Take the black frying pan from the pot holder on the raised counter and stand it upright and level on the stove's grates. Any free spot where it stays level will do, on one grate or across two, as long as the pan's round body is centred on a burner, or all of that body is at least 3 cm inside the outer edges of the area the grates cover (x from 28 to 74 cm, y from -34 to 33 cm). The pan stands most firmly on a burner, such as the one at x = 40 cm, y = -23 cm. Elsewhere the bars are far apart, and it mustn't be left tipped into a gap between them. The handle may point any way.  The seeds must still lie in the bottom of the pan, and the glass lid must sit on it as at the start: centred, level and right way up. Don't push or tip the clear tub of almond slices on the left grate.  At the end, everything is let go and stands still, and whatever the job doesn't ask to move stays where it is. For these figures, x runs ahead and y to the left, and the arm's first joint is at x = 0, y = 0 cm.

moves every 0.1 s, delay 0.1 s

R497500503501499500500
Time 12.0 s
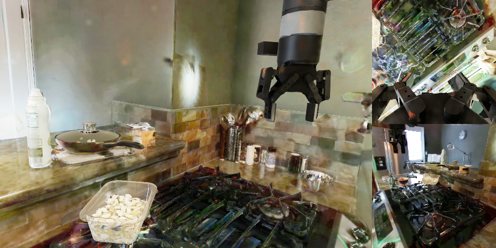C510 R557517366502600499598498518085

R487500512502496502500
R473501525505492503500
R457503538507488505500
R443505546509485506500
R430507550510482508500
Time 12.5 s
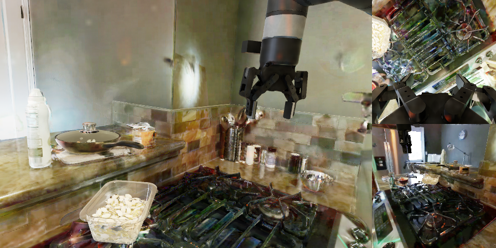C510 R547517376497600506596501528085

R419510550512480509500
R411513548513478509500
R406516542514477509500
R404519535513477509500
R406521526513479509500
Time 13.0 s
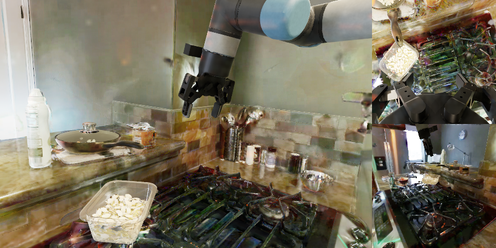C510 R509522397479595522581505558085

R411522518512480508500
R421521510511483507500
R434519504509485506500
R450516500507489505500
R469511499504493503500
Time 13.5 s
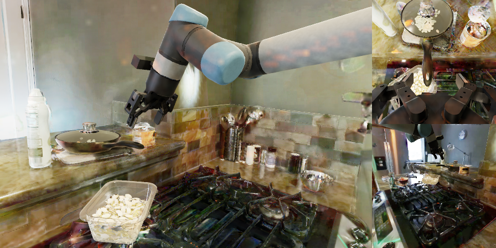C510 R471531404459586530561501579085

R486506499502497501500
R496503499
R499502499
R500502499
R500503499
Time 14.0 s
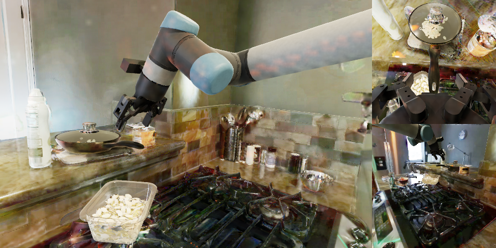C510 R468532404458585531559500581085

R500503499
R500502499
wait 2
R497506502500500500495
R494511504500500500495
R494512504
R494511504
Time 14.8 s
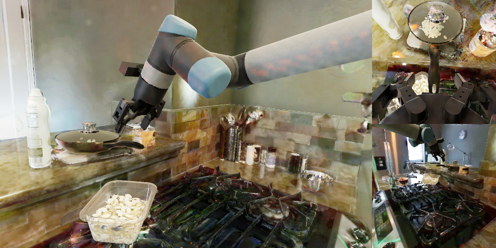C510 R466534405458585531559500581080

R494512505500501500500
R492514506
R493511505
R493510504500501500491
R493511505500501500491
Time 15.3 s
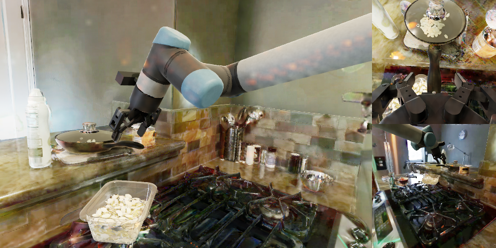C510 R464540407458585531559500581079

R493512505500501500492
R493511505
R494509505
R495506504
R496505504500500500495
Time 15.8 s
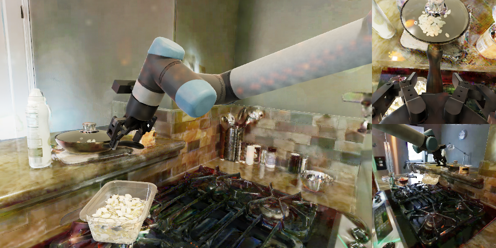C510 R461545408459586531560500580071

R496505503500500500495
R496506504
R496505504
R496504504
R496504503
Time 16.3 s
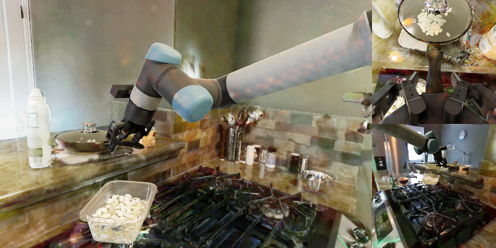C510 R460548410459586531560500580066

R497504503
R497503503
R498502502
R498501502
R498502502
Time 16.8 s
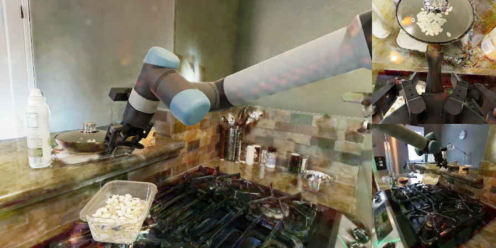C510 R459550410459586531560500580066

R498502502
R498502502
R498501502
R498502502
R498501502
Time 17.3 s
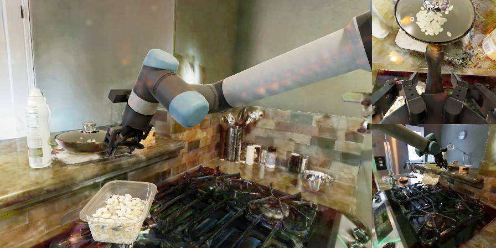C510 R458551411459586531560500580066

R498501502
R498501502
R498502502
R498502502
R498501502
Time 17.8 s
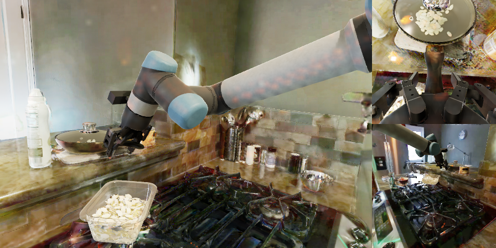C510 R457552411459586531560500580066

R498501501
R498501501
hold
hold
hold
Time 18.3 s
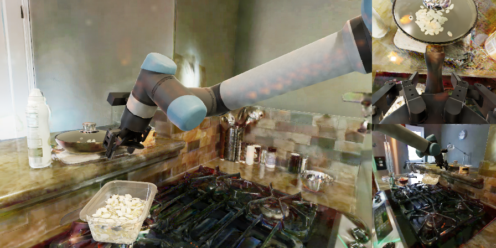C510 R457553411459586531560500580066

hold
R500499501500500501460
R500499501500500500460
R500500500500500500460
R500499500500500500460
R501500500500500500465
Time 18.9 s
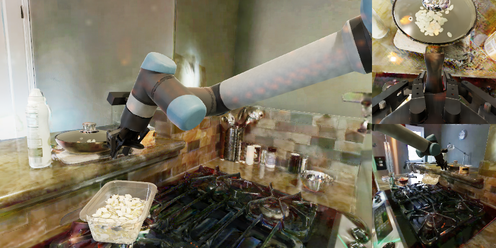C510 R457553412459586531560500580023

R501500500500500500477
R501500500500500500491
hold
hold
hold
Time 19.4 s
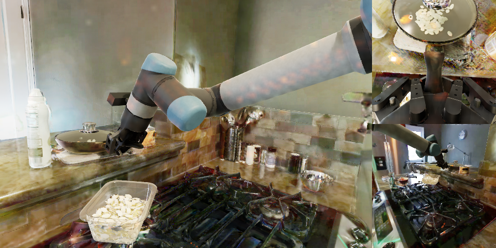C510 R457553412458586531560500580000

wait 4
R500495500
R501491500
R506484498
R511480497501499501500
R521476494501497502500
R527476492502495502500
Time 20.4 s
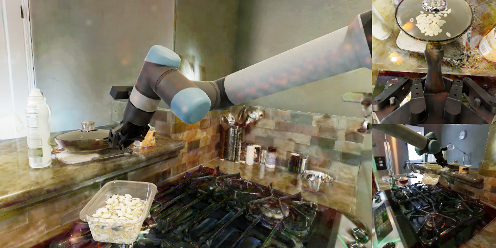C510 R460548411458585531559500581000

R535474489501494502500
R538472488502494503500
R541470488502494503500
R541470488502493503500
R536471489502494503500
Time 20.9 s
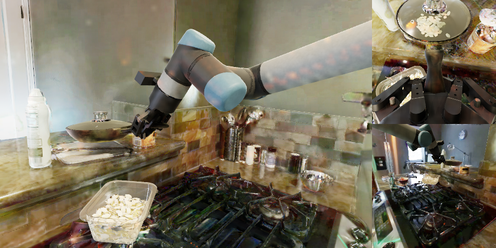C510 R478536405452583528551500586000

R533475490502494503500
R525479492502496503500
R522483493501496502500
R511489496
R505494498
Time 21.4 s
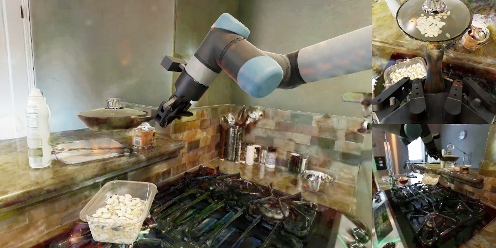C510 R489528402448581526545500589000

R499497500
R499498500
R499498500
R499498501
R499498501
R499498500
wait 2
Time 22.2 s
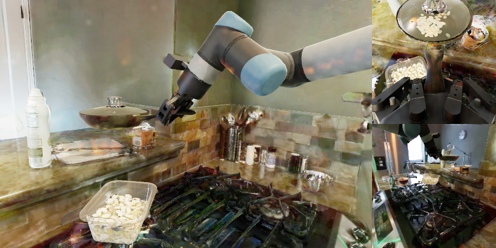C510 R489527402447581526545500590000

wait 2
R504496500
R509493499501500501500
R516489497501500502500
R521488496501500503500
R523486496501500503500
R524486496
R520489496501500502500
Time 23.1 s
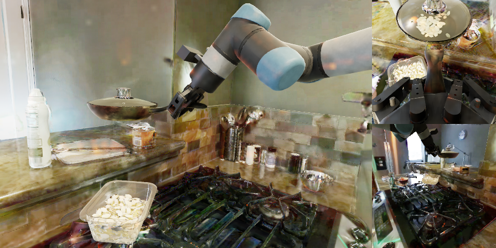C510 R498521400444578528545500590000

R517492496
R509498497
R504500498
R501503499
R501503499
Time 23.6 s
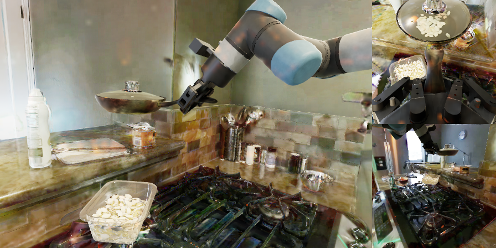C510 R502518400443577529545500589000

R501503499
R500502499
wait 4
R504502502
R513506508500501499500
R528513516500501497500
R544519523500502495500
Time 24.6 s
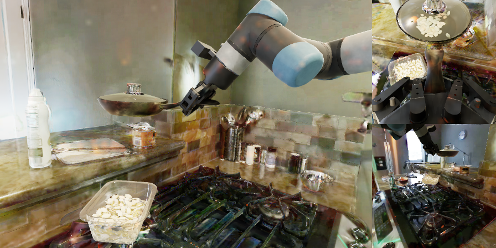C510 R506521402444578529545499589000

R559525527499501494500
R571530528498502494500
R581534527497502494500
R589538522497503494500
R593540515497502495500
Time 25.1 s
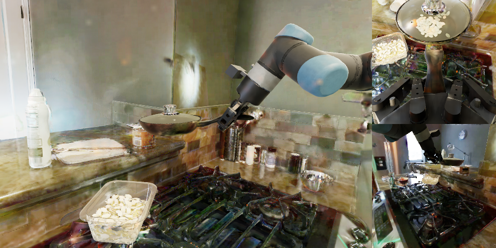C510 R538535413453584528548498588001

R594542507496502496500
R592542499496502499500
R588542491496503501500
R582542484497504503500
R573541480498504504500
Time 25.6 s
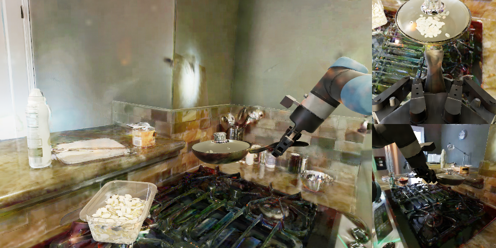C510 R575552413456586525551501586001

R564539477500504505500
R555536476502505506500
R546533476503506507500
R538531478504506507500
R530528481505505506500
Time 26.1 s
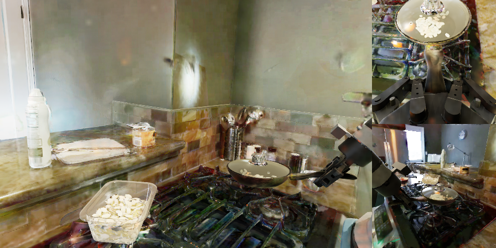C510 R603570402451582530558505581001

R524524484506505505500
R518520487506505505500
R514516491505505504500
R509512494504504503500
R505507497502502502500
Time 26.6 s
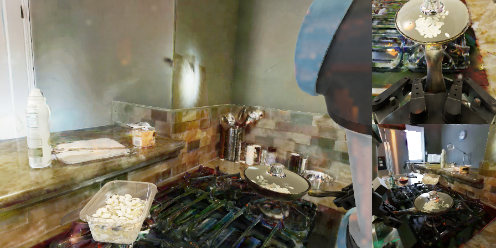C510 R612578396449576540563501577001

R501503498
hold
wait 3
R500502500
R500503501499500499500
R500504501
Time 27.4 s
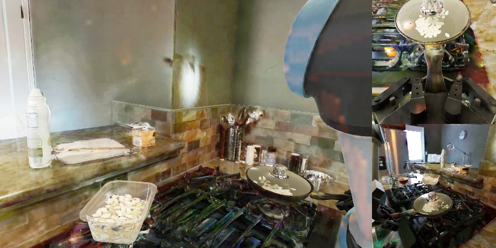C510 R613580396448575541564501577001

R499503501499500498500
R500504500
R500504500499499498500
R500504500
R499503500498499498500
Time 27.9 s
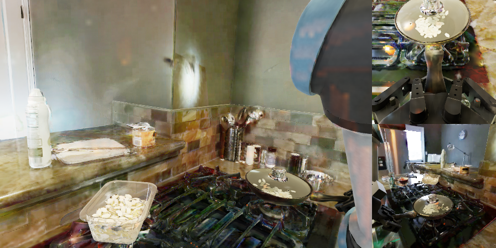C510 R612581396450577540563500578001

R500503500
R500503500498500498500
R500503501
R500503501499500498500
R500504500
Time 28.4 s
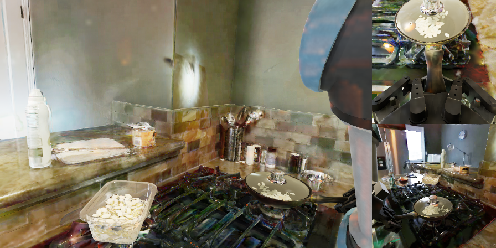C510 R613582396452579539563500578001

R500503500
R499502500
hold
hold
hold
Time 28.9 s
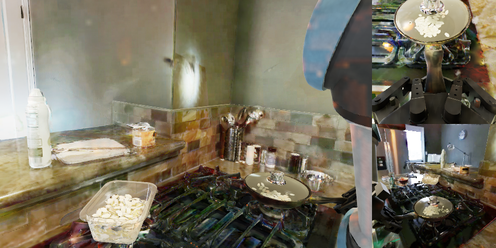C510 R612582397453579539563500578001

hold
R500501499499499500540
R500501499499499500540
R500500500500499499540
R500500500500500499540
R500500500500500500537
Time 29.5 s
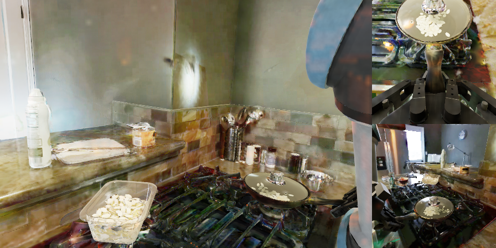C510 R612583397453580538562500578037

R500500499500500500525
R500500500500500500514
hold
hold
hold
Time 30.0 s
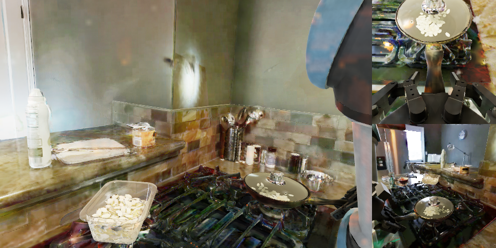C510 R612583396453580538563500578062

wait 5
R502492499
R504485497
R507472495
R508466494
R510459494
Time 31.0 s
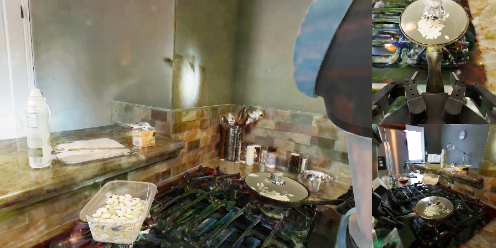C510 R614575395453580538563501578062

R510459494
R508465494
R506472495
R503485497
R502493499
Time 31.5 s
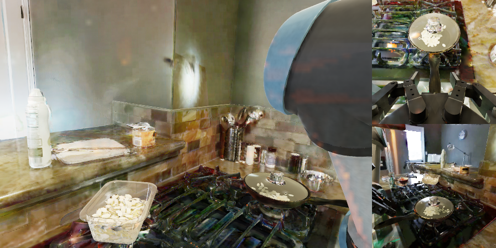C510 R617560393453580538563500578062

hold
hold
hold
hold
hold
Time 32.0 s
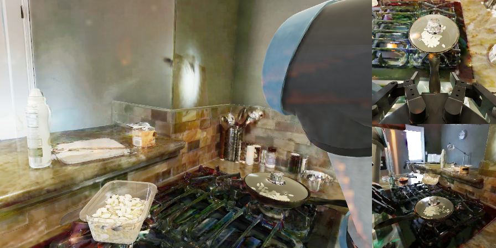C510 R617560392453580538563500578062

hold
hold
hold
hold
hold
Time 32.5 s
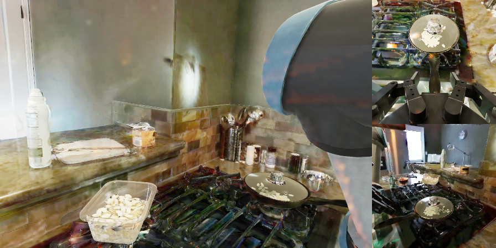C510 R617560392453580538563500578062

hold
hold
hold
hold
hold
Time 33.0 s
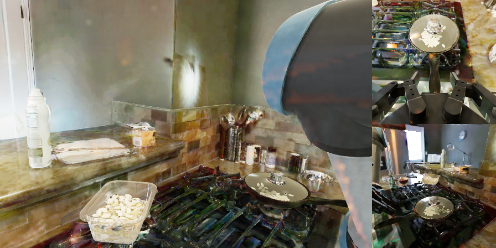C510 R617560392453580538563500578062

done
